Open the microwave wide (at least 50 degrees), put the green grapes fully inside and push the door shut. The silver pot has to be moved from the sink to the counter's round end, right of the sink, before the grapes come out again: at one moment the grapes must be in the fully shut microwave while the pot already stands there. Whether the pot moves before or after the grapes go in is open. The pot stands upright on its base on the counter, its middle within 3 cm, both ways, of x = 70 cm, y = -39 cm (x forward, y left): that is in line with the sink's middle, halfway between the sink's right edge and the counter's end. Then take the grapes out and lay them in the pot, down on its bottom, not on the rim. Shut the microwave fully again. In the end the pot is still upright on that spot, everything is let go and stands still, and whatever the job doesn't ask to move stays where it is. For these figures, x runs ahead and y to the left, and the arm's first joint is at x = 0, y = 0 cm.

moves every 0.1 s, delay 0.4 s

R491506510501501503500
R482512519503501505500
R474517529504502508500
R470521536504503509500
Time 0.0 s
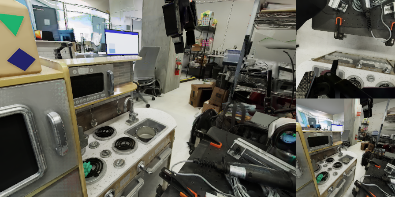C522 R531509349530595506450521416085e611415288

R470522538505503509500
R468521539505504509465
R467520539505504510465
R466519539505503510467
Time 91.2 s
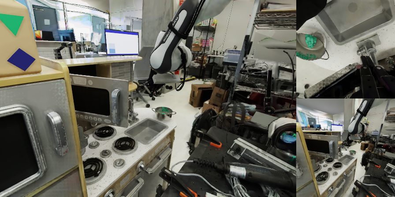C522 R510573439483593531410498457000e572444344

R484451426503491502500
R486450426503491502500
R488451427503491502500
R489453427503491502500
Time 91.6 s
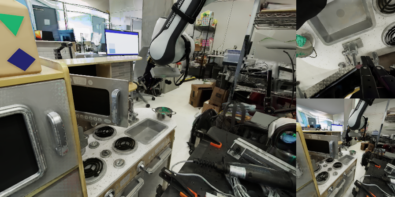C522 R504563424480593530413498450000e574434334

R490454428503490502500
R494460435503492501500
R497465442502493501500
R499469449502494501500
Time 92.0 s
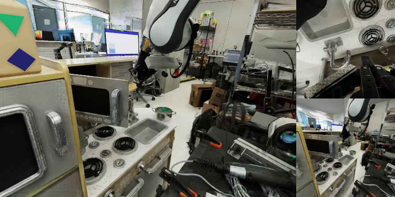C522 R495550405475592531419497442000e579426322

R502478462502495500500
R501479462502495500500
R499479460502495500500
R497477455503495501500
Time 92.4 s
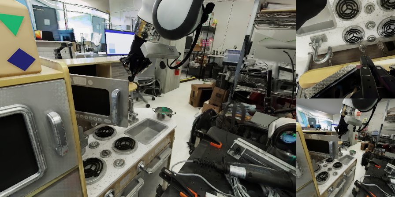C522 R489540389470590531424496436000e586420313

R499481462502496500500
R500481461503496500500
R499481460503495500500
R496480455504494501500
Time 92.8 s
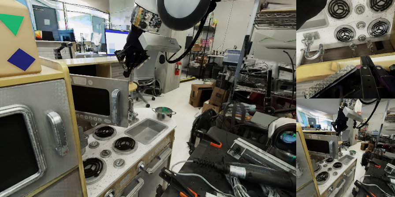C522 R485532378466589531428496431000e591418307

R499484462503495501500
R499488460503495501500
R498492459503495501500
R496494454504495501500
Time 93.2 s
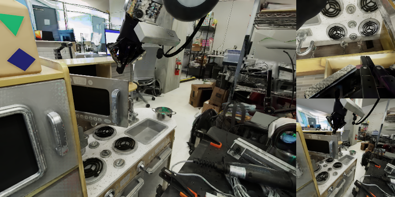C522 R481527367463588531431497428000e595416303

R498495462503496500500
R496505465503496500500
R495514468503496500500
R496525478503497500500
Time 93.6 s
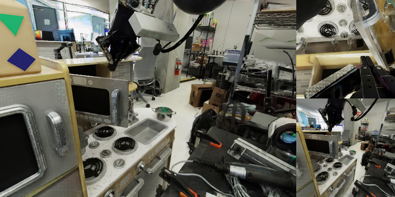C522 R477524356460586531435497424000e597416300

R496533486
R496538497
R494539503
R493529518
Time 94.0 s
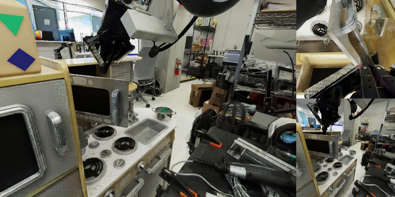C522 R474525346458585532438499421000e597416299

R493518531
R493508533499498503500
R496503538501497503500
R499501541501496502500
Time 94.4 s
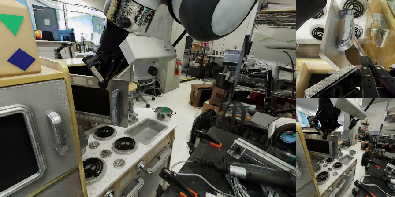C522 R474535344459585533439502421000e591417302

R501501545502496501500
R501501536501496501500
R498501536501496502500
R495502537501496502500
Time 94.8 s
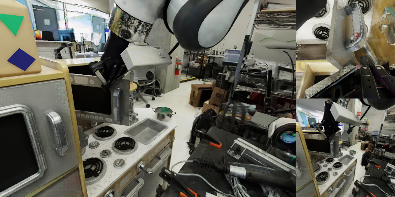C522 R473538355459585533437499422000e587419307

R494502542501496502500
R494502535501496502500
R490502537501496502500
R486502537501496502500
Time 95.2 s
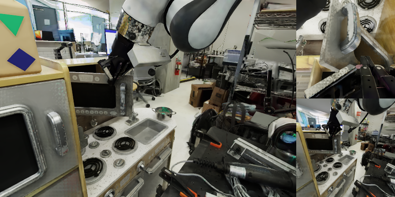C522 R474537367458584534437500422000e586420311

R482502541501496502500
R484502534501496502500
R480502535501496502500
R477502536502496502500
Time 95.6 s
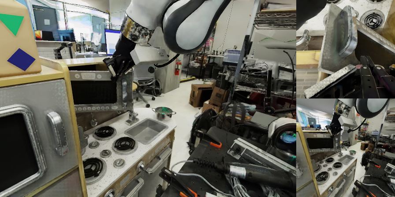C522 R474537379457583534437500422000e583422315

R473502540502497502500
R477502533502497501500
R474503534501497501500
R474504532501497500500
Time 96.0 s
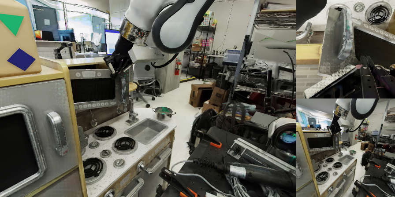C522 R471537390456583535438499422000e580425321

R476503528
R477503525
R479503521
R484503515
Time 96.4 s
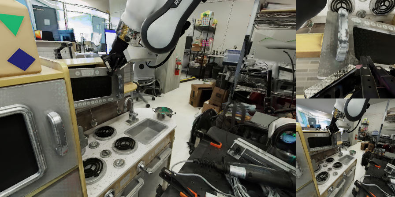C522 R465537399454581535438499422000e577429327

R486503512
R488503511
R491502508
R491502508501498499500
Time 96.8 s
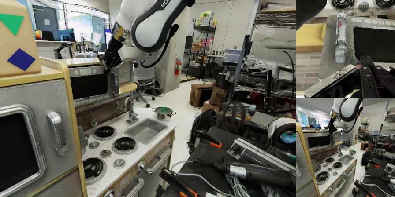C522 R459537407453581535438498421000e574433333

R491502507
R493502505
R493502505501497499500
R492502505501497499500
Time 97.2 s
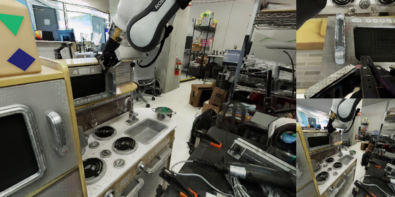C522 R456537410453581535438498421000e573436335

R492502505501497499500
R491502505501498498500
R492502504
R492501504
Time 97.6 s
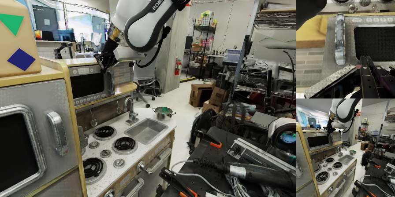C522 R454537411453581535438498422000e572437336

R492500504502497500500
R492500504502497500500
R492500504502497500500
R492500504
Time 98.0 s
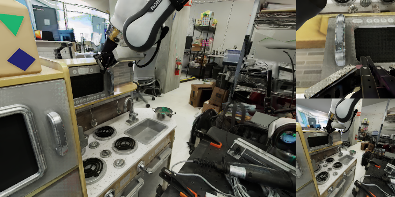C522 R454538412454581535438499422000e571438337

R492500504
R492500504
R498500500
R503500496
R511498490
R520495483
R530487476502498500533
R539478471502498500533
R545469469502499500540
R548464467501499500540
R539472472501499499540
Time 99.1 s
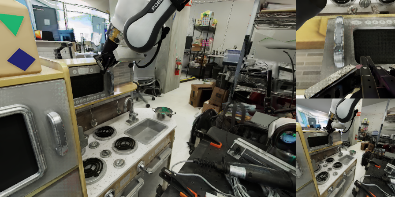C522 R455538410453581535439498421001e572437336

R529482479502498499540
R520492485502498498540
R513499490501497498537
R510500493501498499528
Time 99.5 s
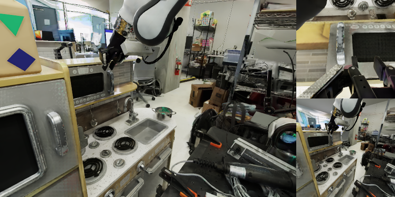C522 R463531404453581535438498421034e578430330

R508499494501498499519
R507498495501498500510
R505496496
R503497498
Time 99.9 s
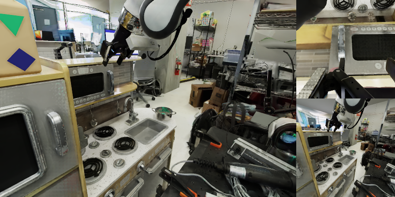C522 R467528401453581535438499421065e582426326

R501498499
hold
R498500501
R498501501
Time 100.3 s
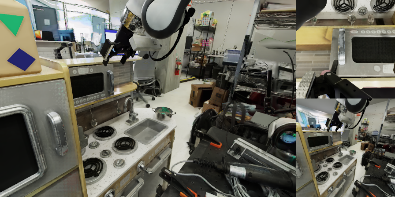C522 R469528400453581535439499420084e583425325

R498501501
R498501501
R498501501
R498501501
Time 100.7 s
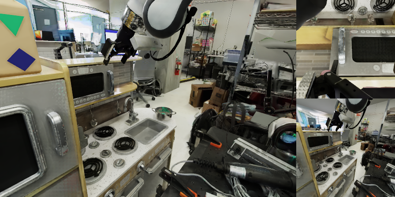C522 R469528400453581535440500420084e584425324

R498501501
R498501501
R498501501
R498501501
R498501501
R498501501
R498501501
R498500501
R498500501
R498500501
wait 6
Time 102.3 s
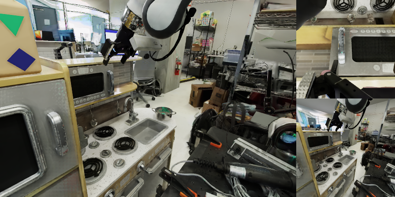C522 R469528400452581535440499420084e584425324

hold
hold
hold
hold
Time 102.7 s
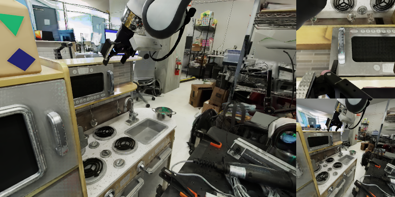C522 R469528400452581535440499420084e583425324

hold
hold
hold
hold
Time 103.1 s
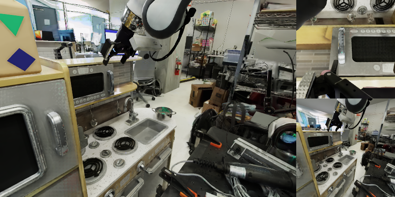C522 R469528400452581535440499420084e583425324

hold
hold
hold
hold
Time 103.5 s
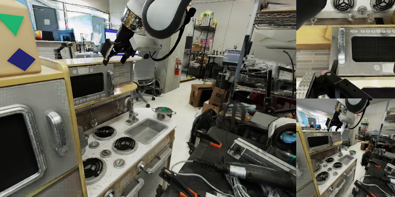C522 R469528400452581535440499420084e583425324

done
